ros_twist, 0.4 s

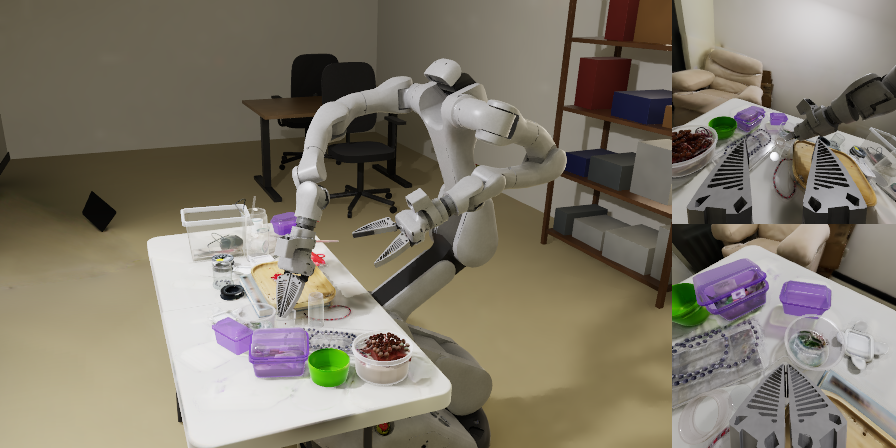R 578 201 38, 36 30 -88, 64 -77 1, 2. L 355 255 219, 93 -1 -37, 10 -95 29, 119. Camera 958 1691 856, -32 -88 -34, -94 34 0

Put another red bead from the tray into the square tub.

right_twist: {linear: {x: 0.002, y: -0.001, z: 0.000}, angular: {x: 0.00, y: 0.00, z: 0.00}}
right_gripper: {position: 0.000}
left_twist: {linear: {x: 0.000, y: 0.000, z: 0.000}, angular: {x: 0.00, y: 0.00, z: 0.00}}
left_gripper: {position: 0.119}
